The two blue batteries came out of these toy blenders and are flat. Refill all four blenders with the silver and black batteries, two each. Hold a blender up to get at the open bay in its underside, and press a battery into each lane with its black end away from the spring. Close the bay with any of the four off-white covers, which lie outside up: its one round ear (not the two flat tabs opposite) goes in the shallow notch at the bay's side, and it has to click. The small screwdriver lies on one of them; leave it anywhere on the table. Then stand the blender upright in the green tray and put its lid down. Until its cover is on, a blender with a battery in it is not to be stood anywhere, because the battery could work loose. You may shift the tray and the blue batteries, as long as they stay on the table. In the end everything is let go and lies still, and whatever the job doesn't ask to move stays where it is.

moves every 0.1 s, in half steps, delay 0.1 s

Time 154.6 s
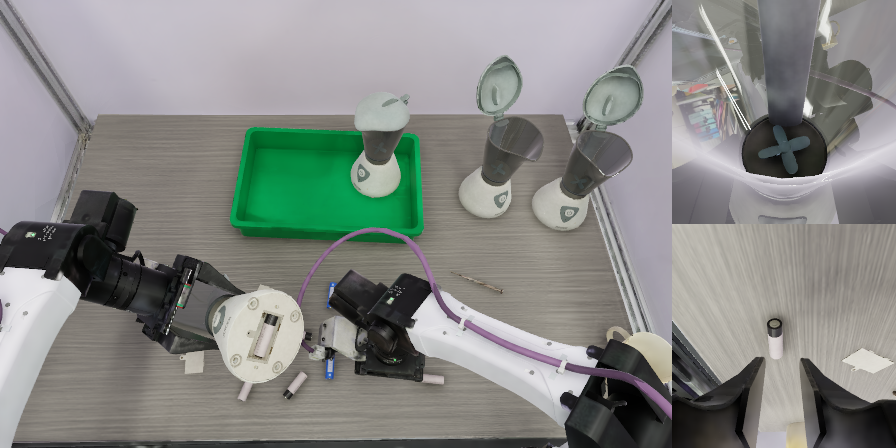C560 R534695301503600501509499600027 L471647303574568498532468589061

R523504486495500492500
R523504484495500492500
R523504484495500492500
R521502485495500492500
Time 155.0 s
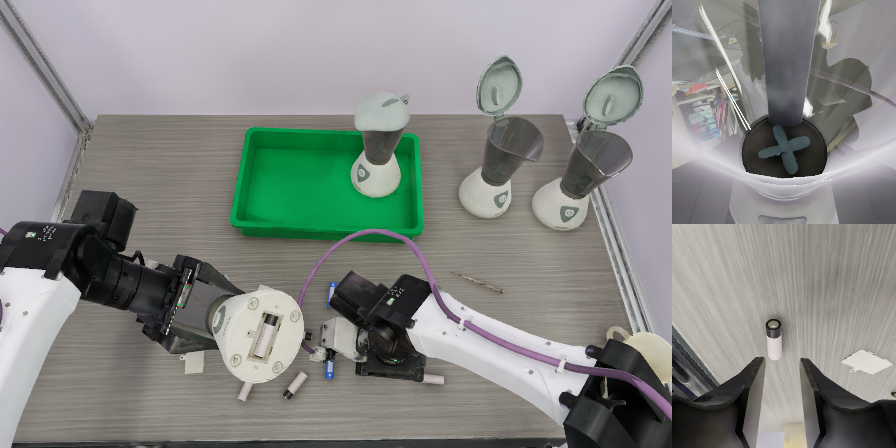C560 R535696300504600501508499600027 L471647303574568498532468589061

R515498491496500496500
R509496493
R508496495
R506496496
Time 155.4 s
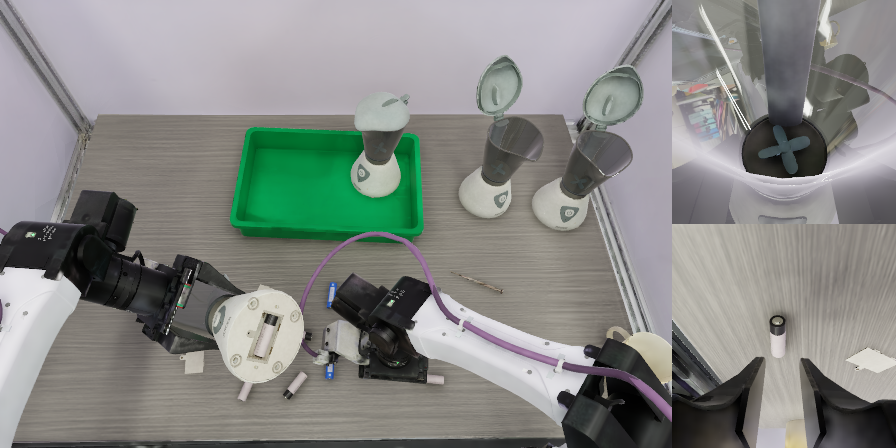C560 R536696300506600499508500600027 L471647303574568498532468589061

R502496498
hold
R498496500
R498496500
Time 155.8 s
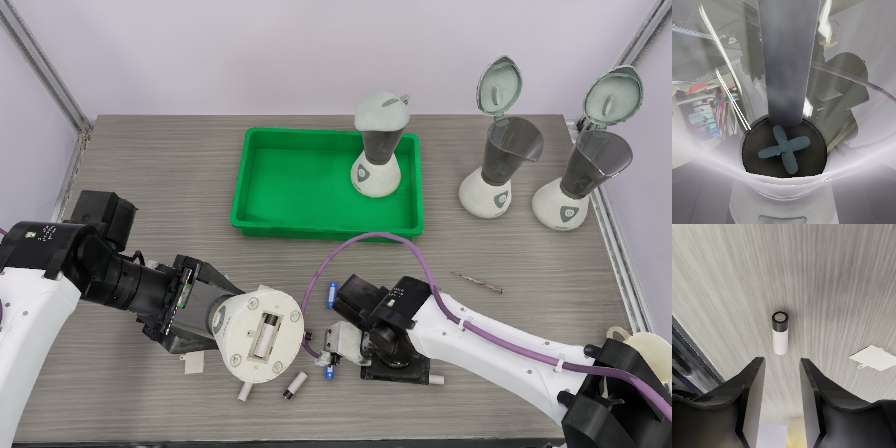C560 R537696299507600499508501600027 L471646303574567498532468589061

R500514498
R502528498
R504538498
R496532504502502504500
R489528509504502504500
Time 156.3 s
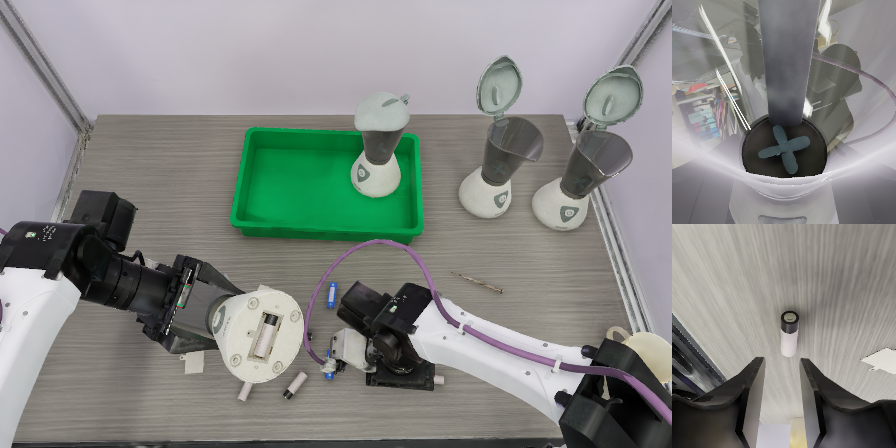C560 R539700297509600497508502600027 L472646303574567498532468589061

R485526511504502506500
R487528509
R489530507
R491526507
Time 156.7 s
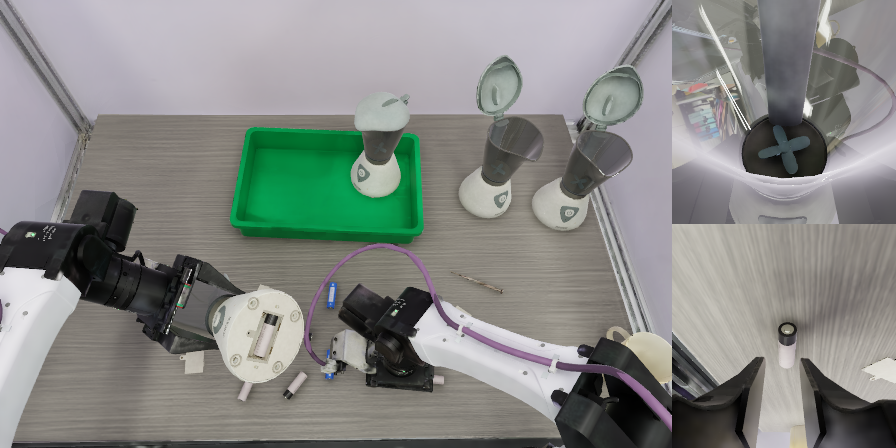C560 R539702298507600498508501600027 L472646303574567498532468589061

R491528507
R492530505
R492528503
R492524503
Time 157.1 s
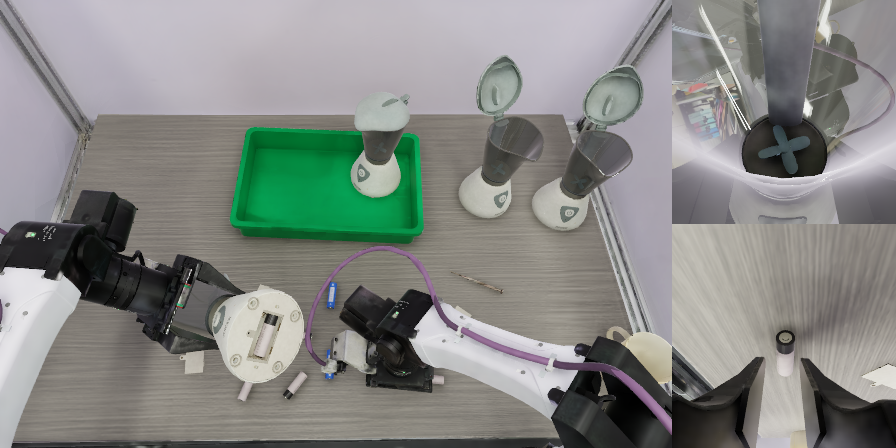C560 R539704298506600499509501600027 L472646303574567498532468589061

R492518505
R492516503
R494516504
R494514504
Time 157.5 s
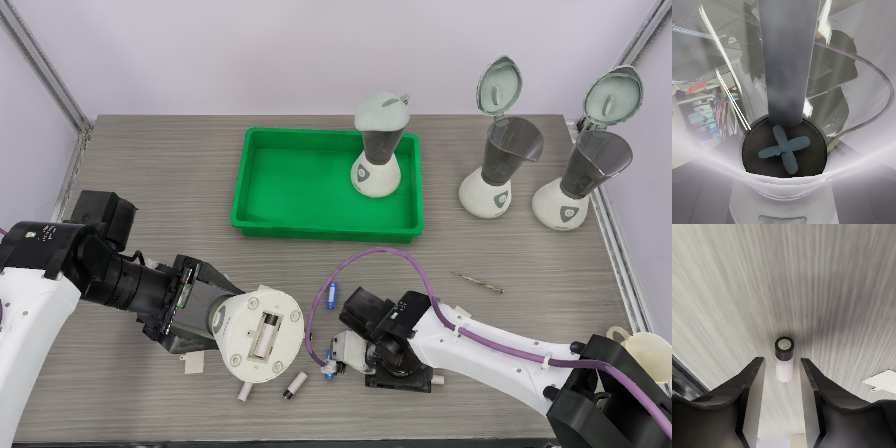C560 R539705298506600499509501600027 L472646303574567498532468589061

R496508502
hold
hold
hold
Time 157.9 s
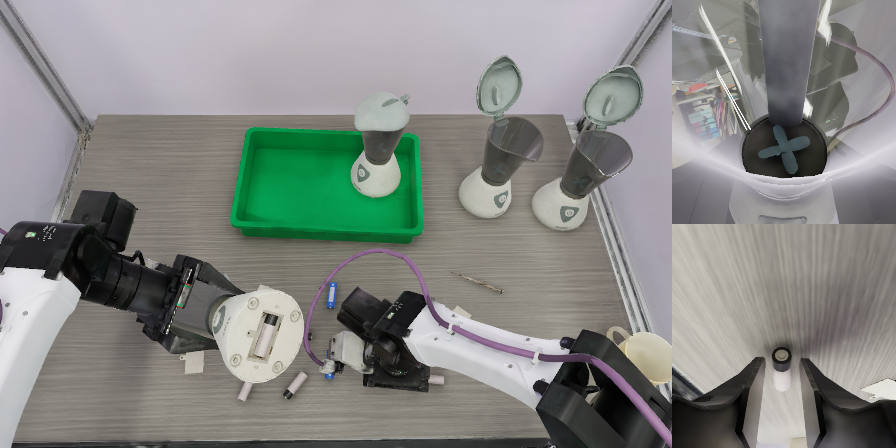C560 R538706299506600499509500600027 L472646303574567498532468589061

hold
R500498498500500500473
R500498498500500500473
R500498500500500500482
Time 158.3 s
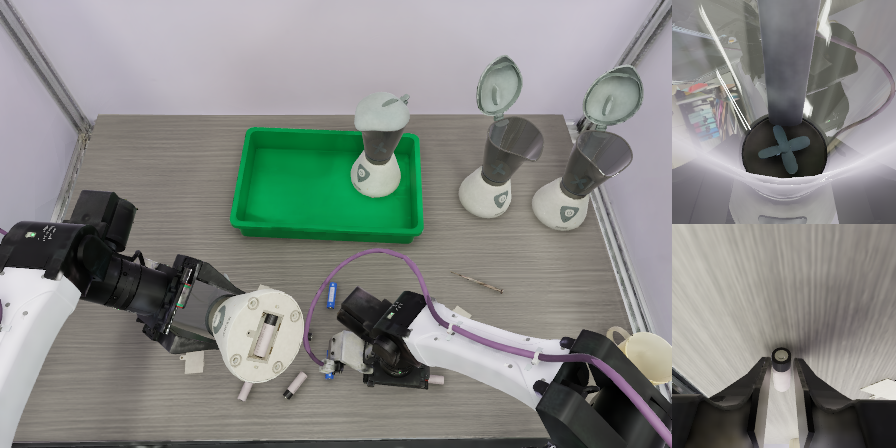C560 R538706299506600499509500600013 L472646303574567498532468589061

R500498500500500500488
R500498500500500500488
R500498500500500500488
R500490500
R500482500
R498464502
R498444502
R491426507504496504490
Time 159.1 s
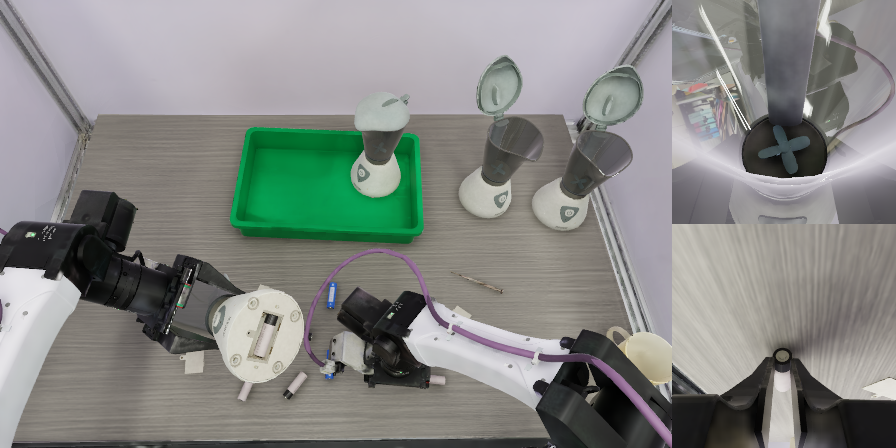C560 R539706298508600497509502600013 L472646303574567498532468589061

R485414515505490508490
R480398521507478513490
R480388521509466515490
R481382519509458517490
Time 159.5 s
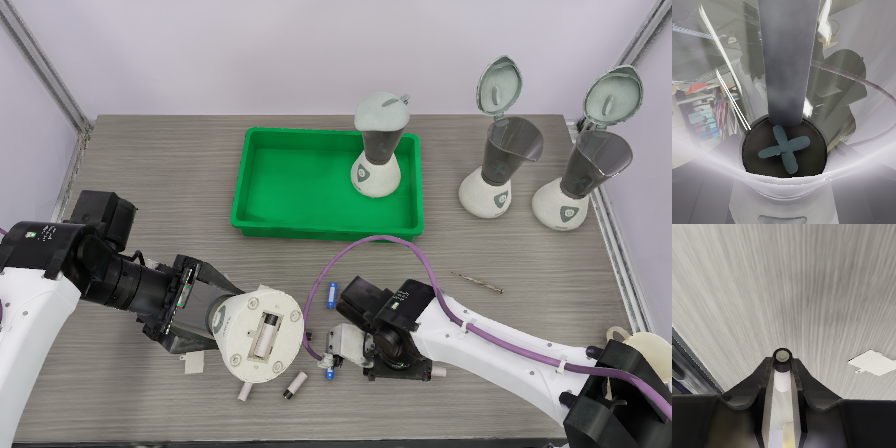C560 R536695301504600501503499600014 L472646303574567498532468589061

R481380517511454519490
R481382511511452519490
R481386507513450517490
R480388501515448517490
